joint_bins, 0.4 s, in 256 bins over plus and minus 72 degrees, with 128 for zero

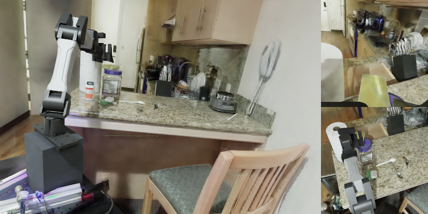R joints 43 120 97 12 24 -5, 498 368 218, 93 32 -18, 35 -92 15, 74. Camera -302 -637 351, 79 54 -29, 60 -79 15

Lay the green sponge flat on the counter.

127 127 126 130 127 128 255
